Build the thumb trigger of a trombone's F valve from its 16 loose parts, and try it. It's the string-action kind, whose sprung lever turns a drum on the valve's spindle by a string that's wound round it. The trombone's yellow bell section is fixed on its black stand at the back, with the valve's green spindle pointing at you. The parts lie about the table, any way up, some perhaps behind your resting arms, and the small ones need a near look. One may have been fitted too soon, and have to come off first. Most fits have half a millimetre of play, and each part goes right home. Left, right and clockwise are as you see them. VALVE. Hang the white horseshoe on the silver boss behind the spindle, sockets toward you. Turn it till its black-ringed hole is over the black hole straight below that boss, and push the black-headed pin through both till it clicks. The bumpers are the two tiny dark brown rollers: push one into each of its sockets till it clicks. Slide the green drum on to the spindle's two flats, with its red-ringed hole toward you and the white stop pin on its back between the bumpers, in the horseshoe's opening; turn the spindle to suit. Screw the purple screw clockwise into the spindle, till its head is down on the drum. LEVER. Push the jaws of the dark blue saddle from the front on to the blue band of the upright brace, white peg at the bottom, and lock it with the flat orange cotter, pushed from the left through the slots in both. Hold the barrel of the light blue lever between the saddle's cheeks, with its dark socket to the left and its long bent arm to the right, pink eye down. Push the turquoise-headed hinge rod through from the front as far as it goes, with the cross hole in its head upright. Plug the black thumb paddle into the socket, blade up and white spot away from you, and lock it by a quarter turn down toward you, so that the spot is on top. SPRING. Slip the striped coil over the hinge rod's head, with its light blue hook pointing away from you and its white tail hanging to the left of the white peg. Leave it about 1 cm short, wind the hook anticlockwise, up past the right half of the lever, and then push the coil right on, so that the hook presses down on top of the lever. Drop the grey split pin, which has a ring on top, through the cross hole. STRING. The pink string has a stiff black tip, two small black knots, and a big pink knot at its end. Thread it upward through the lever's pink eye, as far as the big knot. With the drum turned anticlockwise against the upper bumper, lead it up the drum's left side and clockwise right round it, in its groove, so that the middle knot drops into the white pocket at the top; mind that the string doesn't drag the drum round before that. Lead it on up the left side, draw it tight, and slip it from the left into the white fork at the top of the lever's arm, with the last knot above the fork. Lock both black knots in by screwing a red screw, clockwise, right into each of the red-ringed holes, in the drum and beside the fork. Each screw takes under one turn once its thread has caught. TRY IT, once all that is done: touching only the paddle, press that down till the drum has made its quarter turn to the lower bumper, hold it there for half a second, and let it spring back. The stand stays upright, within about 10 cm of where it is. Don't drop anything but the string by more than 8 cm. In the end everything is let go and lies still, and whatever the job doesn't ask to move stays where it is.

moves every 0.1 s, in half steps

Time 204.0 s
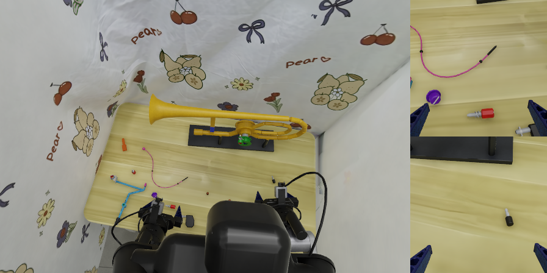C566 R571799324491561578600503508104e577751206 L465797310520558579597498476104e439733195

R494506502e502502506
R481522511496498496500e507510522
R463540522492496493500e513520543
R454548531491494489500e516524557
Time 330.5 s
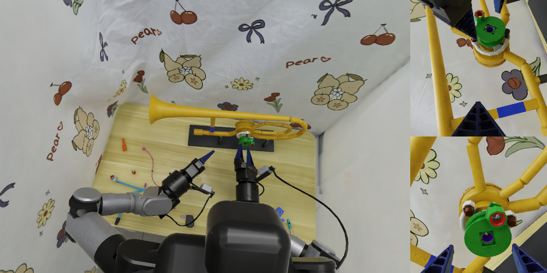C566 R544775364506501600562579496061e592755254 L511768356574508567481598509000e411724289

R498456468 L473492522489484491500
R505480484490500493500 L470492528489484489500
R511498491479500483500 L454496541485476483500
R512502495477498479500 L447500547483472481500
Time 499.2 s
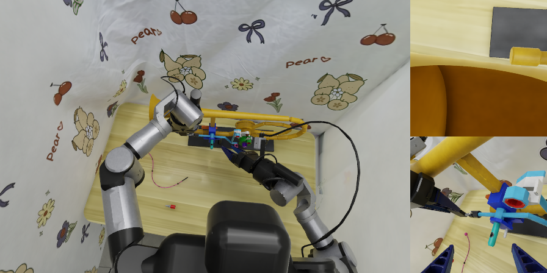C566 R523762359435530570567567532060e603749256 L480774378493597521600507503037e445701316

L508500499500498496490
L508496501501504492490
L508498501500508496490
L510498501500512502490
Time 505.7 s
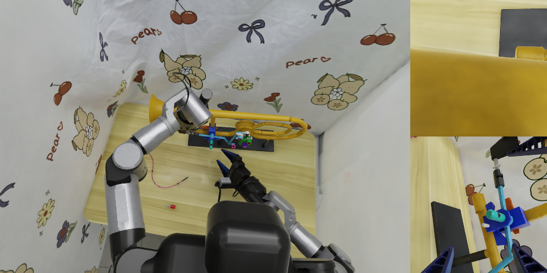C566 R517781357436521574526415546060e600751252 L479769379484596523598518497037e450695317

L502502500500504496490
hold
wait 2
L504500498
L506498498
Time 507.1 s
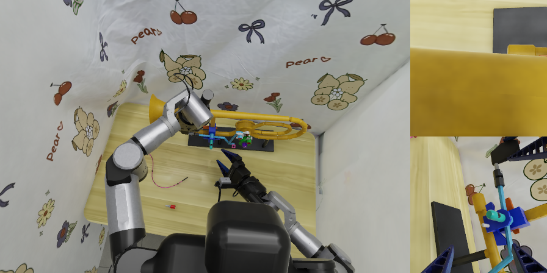C566 R517781357436521574526415546060e600752252 L482769378485596523599516496037e450695317

L504500502
L504498500
L506498500
L510500499
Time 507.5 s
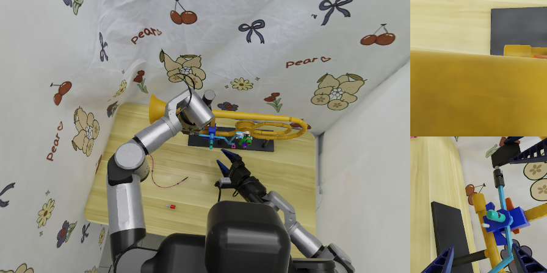C566 R517781357436521574526415546060e600752252 L484770378486596523599516496037e451695317

L508500499
L508500499
L504500500
L504500500
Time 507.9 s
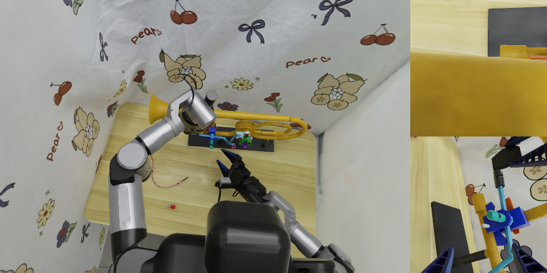C566 R517781357436521574526415546060e600752252 L485770378485596523599516496037e453695317

L506500500
L506500500
L506500500
L506500500
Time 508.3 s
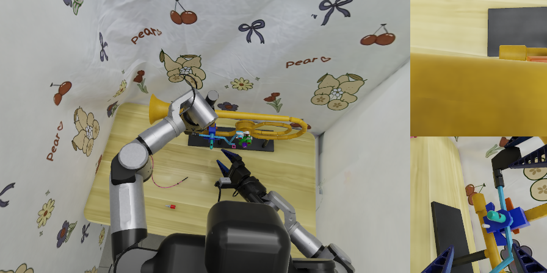C566 R517781357436521574526415546060e600752252 L485770378485596523599516496037e453695317

L506500500
L506498500
L506498500
L500500500
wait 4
L500500496516502499490
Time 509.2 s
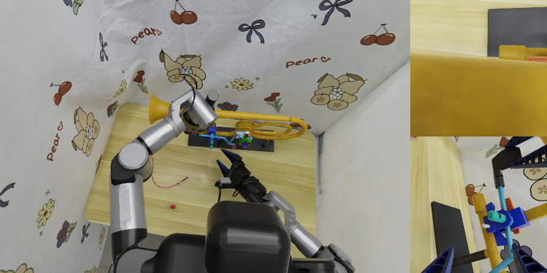C566 R517781357436521574526415546060e600752252 L485770378485596526599516497037e452695317

L500500494532504498490
L503504488534510500490
L503502488534510500490
L501502488536510498490
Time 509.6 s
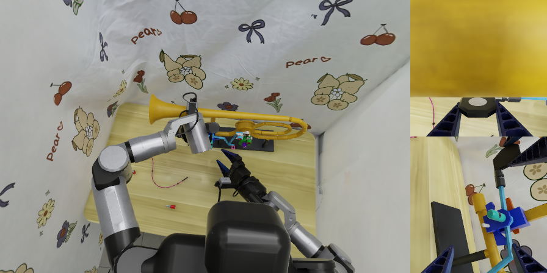C566 R517781357436521574526415546060e600752252 L485770377488586550599516498037e439696315

L501504488536510498490
L501506488534510498490
L501506488534510498490
L501506490536508500490e475540486
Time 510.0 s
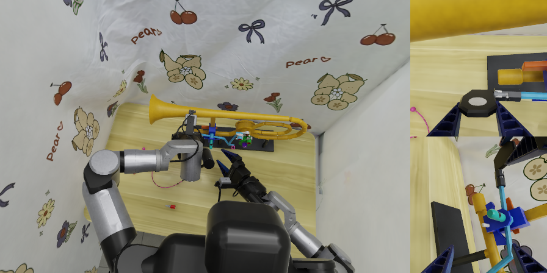C566 R517781357436521574526415546060e600752252 L485770376492569572599515496037e431700312

L501506488534508500490e481548485
L501508488534508498490
L499508490536508498490
L499508490534506498490
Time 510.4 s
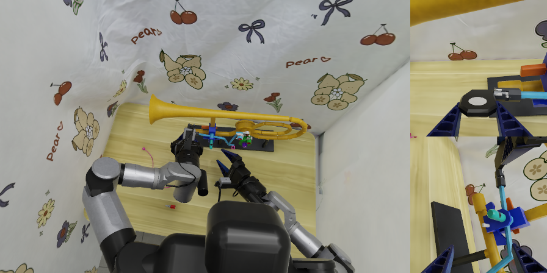C566 R517781357436521574526415546060e600752252 L485771375498546589599515495037e428710309

L499508490534506498490
L499508492536508498490
L498510494536506498490
L498510494536506500490
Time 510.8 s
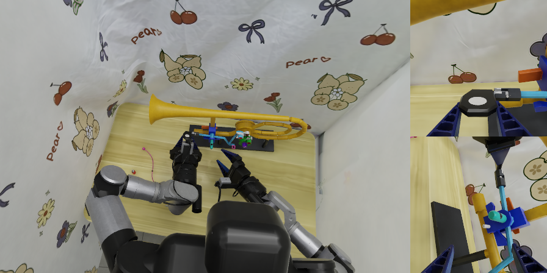C566 R517781357436521574526415546060e600752252 L485772374503521598599514494037e429720305

L498510496536506500490e504562470
L498510496536506500490e506564464
L498510496534506498490
L498508498530506498518
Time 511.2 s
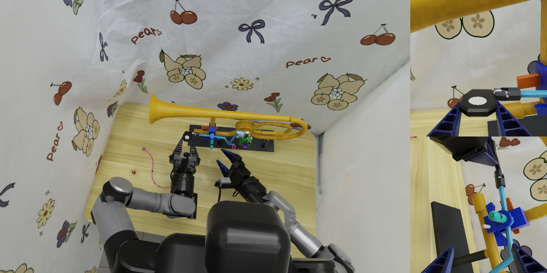C566 R517781357436521574526415546060e600752252 L485773373508495600599514493037e431731299

L498506498528504500518
L498504498516502501515e507532478
L492504501e493516482
L492498503
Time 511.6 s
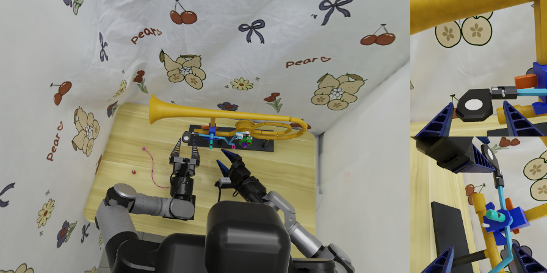C566 R517781357436521574526415546060e600752252 L485775373510486599599514492053e432736296

L496496502
L496494492490498501500
L495490484480496501500
L503484480476496500500
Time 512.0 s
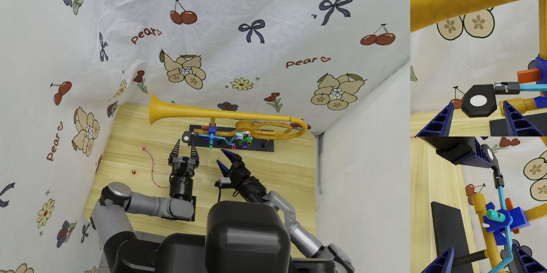C566 R517781357436521574526415546060e600752252 L484774370507497600599515493053e429734296

L503484480476496500500
L501484484480496499500e476488494
L501488492490498499500e483500489
L499494492490498499500
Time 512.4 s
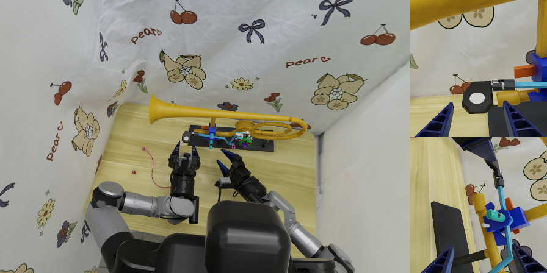C566 R517781357436521574526415546060e600752252 L484772367505510599599515493053e425731296

L497496490488498501500
L499488492490498499500
L497490492490496501500
L498490494490496501500
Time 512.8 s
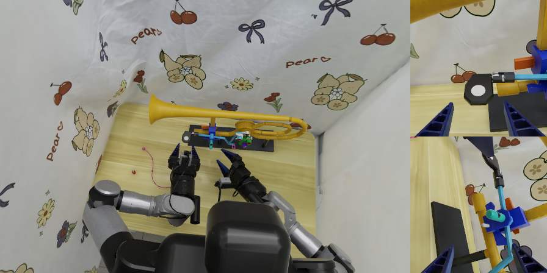C566 R517781357436521574526415546060e600752252 L484772365503519598599515494053e423729296

L498490494490498501500e490500493
L498490498e491504491
hold
hold
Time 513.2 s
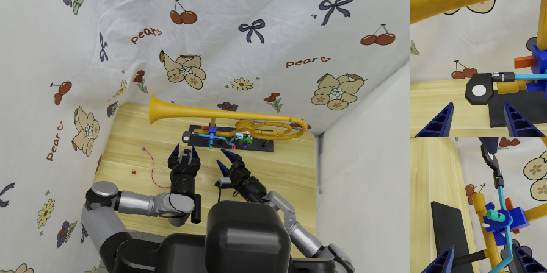C566 R517781357436521574526415546060e600752251 L484771365503522597599515494053e422729296

hold
R502500500498502500500e500500500
R506502502494504504500e500500498
R512506501489508509500e500502494
R520510503483514513500e497504490
